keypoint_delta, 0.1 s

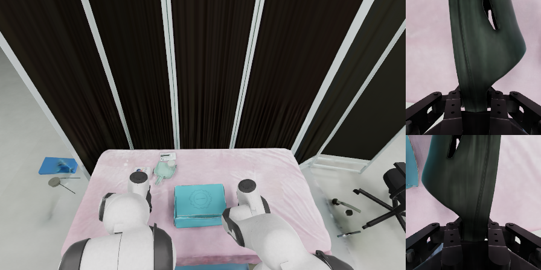R 263 1020 427, 24 97 0, 97 -24 6, 17. L -299 1025 445, -20 98 -5, 98 20 5, 18. Camera 1165, 2 71 70, 100 -2 0

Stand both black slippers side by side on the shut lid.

R504447506481499502450513501 L500450495513497511547510514
